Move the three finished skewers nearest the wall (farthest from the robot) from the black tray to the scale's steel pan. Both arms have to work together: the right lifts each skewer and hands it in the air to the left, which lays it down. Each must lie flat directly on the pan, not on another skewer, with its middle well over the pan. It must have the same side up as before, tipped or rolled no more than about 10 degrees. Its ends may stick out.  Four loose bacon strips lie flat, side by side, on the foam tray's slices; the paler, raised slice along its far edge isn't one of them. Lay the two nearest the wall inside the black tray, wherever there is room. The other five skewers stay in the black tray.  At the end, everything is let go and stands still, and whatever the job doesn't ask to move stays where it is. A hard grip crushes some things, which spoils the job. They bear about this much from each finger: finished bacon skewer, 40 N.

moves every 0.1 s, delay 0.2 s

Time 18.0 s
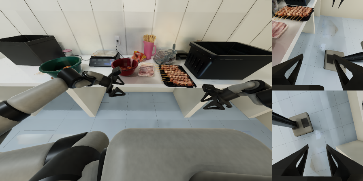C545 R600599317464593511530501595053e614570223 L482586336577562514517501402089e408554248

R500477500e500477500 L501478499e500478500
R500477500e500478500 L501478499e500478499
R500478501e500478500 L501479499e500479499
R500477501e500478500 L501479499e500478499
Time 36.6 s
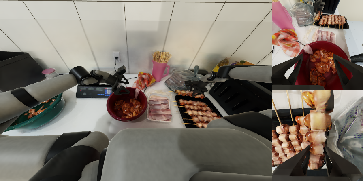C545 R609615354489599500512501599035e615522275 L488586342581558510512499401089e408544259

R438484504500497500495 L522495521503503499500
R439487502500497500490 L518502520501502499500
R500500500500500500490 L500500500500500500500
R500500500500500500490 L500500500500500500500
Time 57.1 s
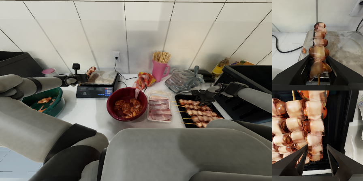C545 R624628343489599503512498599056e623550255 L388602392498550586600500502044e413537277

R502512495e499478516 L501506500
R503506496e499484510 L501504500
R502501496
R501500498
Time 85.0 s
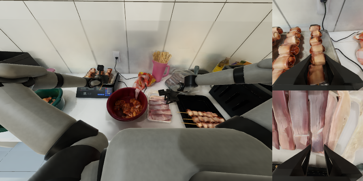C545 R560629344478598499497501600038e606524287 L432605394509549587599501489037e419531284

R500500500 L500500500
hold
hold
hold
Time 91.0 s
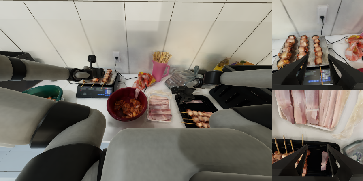C545 R576615338485599501499499600057e617519269 L430583382509549587599502489057e415512270

R473516491497499503500
R479513494498498503500 Le503495503
R491506499 Le503495503
R497501500
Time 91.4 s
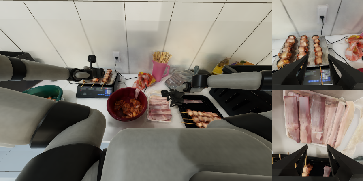C545 R560620334480598499496500600057e615524274 L430583382509549587599501489057e415511270

R499498501
R499498501
R499498501
R499498501
R499498501
R500498501
hold
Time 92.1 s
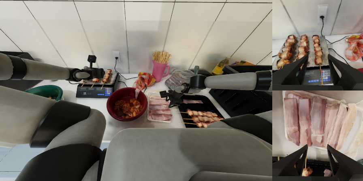C545 R559621334479598499496501600057e614525276 L430583382509549587599502489057e416511271

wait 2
R500502501500500500495
R500505501500500500495
R500505500500500500493
R500506498
R500506500
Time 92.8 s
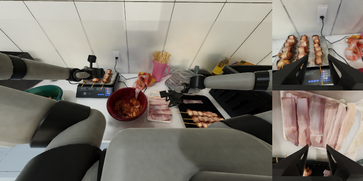C545 R559622334479598499496500600052e614525276 L430583382509549587599502489057e416510271

R500505500
R500505500
R500506500
R500505500
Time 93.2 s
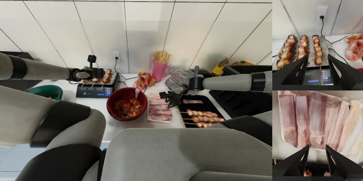C545 R559624334479598499496500600049e614526277 L430583382509549587599502489057e416510271

R500506499
R500506500
R500505499
R500504499
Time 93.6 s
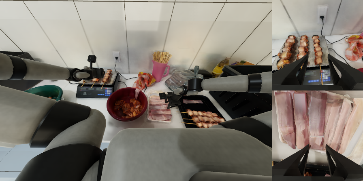C545 R559627334478598499496501600049e614527278 L430583382509549587599502489057e416510271

R500504500
R500505500e495495507
R500506500e494495508
R502507498
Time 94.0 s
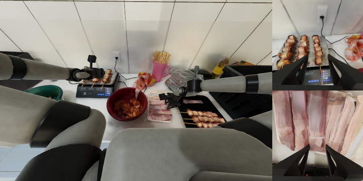C545 R559628334478598499496500600049e613528279 L430583382509549587599502489057e416510271

R500500500
R500500500500500500500
hold
hold
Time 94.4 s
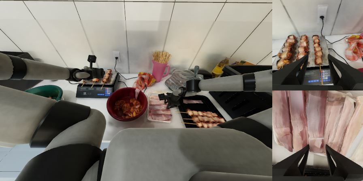C545 R558629335478598499495500600049e612526280 L430583382509549587599502489057e416510271

R500500499500500500495
R500500499500500500495
R500500499500500500491
R500500499500500500491
R500500499500500500491
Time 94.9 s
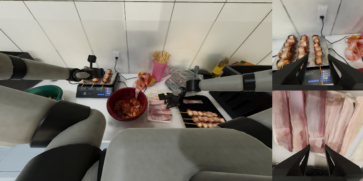C545 R558629335478598500495499600043e612526280 L430583382509549587599502489057e416510271

R500500498500500500491
R500500499500500500495
R501500500500500500495
R502490499500500500495
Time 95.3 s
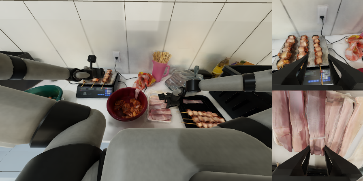C545 R558629335478598500495499600038e612526280 L430583382509549587599502489057e416510271

R502479499499500500506
R503463501
R503453503
R504444503
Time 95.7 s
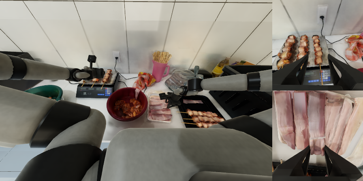C545 R559625334478598498495501600038e613524278 L430583382509549587599502489057e416510271

R504438503
R510435507503501500500
R516436508502502500500
R531460511502504500500
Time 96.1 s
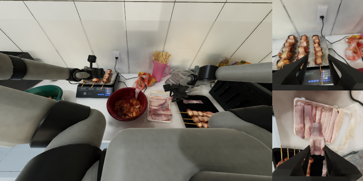C545 R562605334478598498496502600038e615516269 L430583382509549587599502489057e416510271

R545482516503504499500
R551505510501505500500
R549515506501505499500
R545521503501503497500
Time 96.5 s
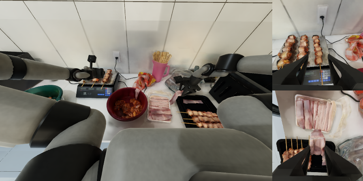C545 R576596337478597499502501600038e616511261 L430583382509549587599502489057e416510271

R539524501500501496500
R537528497499500496500
R537529496499500496500
R538528496499501496500
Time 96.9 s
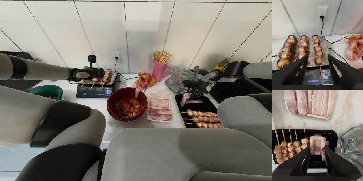C545 R594605338482598501505500600038e616510261 L430583382509549587599502489057e416510271

R537529497499501496500
R537529497500500496500e508523500
R536529497500500497500e509526499
R535527498500501497500
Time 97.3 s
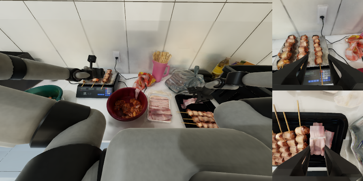C545 R610617337489599500505501600038e618516263 L430583382509549587599502489057e416510271

R537526497499501496500
R533520499499500497500
R532517498499500497500
R525513498500500497500
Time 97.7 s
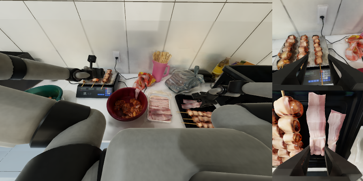C545 R625628336494600500505500600038e621526263 L430583382509549587599502489058e416510271

R518510497499500497500
R508503500500500498514
R505501500500501499513
R502499500500501500508
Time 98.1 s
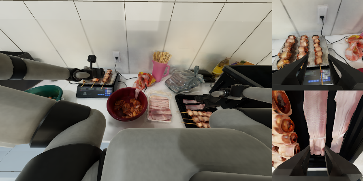C545 R634633336499600500504500600040e622532262 L430583382509549587599502489058e416510271

R502498501
R502497501
R501497501
R498486501
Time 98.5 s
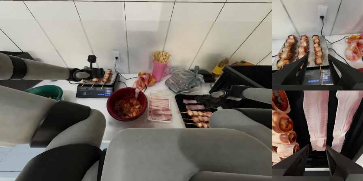C545 R634634335499600499505501600050e622533262 L430583382509549587599502489058e416510271

R497475501
R490460505501499501500
R483451508502498503500
R471453506502498507500
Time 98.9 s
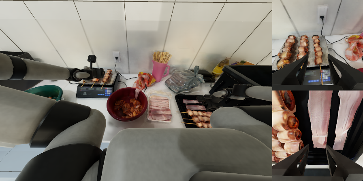C545 R634630334498600498507502600050e621527262 L430583382509549587599502489058e416510271

R463458504502499509500
R460467502501499510500
R465473501501499510500
R473480500501499510500
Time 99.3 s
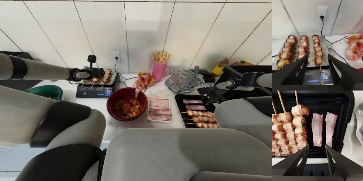C545 R623613336488599500506501600050e617514262 L430583382509549587599502489058e416510271

R477485499500499511500
R487491500500500506500
R495496500
R498498500
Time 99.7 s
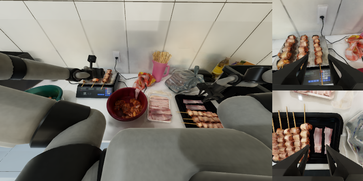C545 R613606336475597501505501600050e616509260 L430583382509549587599502489058e416510271

R499498500
R499498500
R499498500
R499498500
R498498500
R498499500
hold
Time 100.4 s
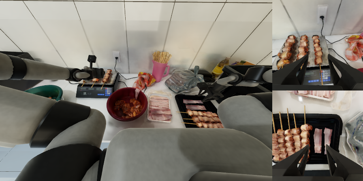C545 R612606336474597501506501600050e616509260 L430583382509549587599502489058e416510271

hold
hold
hold
hold
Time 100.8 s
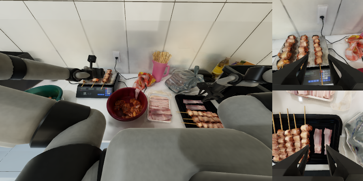C545 R612606336474597501505501600050e616509260 L430583382509549587599502489058e416510271

hold
hold
hold
hold
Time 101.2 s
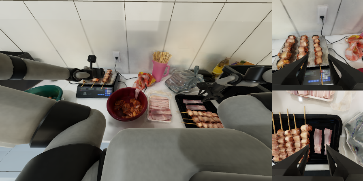C545 R612606336474597501506500600050e616509260 L430583382509549587599502489058e416510271

hold
hold
hold
hold
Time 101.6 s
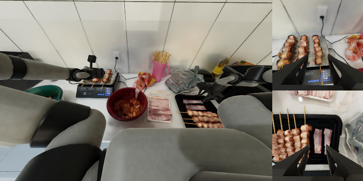C545 R612606336474597501506500600050e616509260 L430583382509549587599502489058e416510271

done
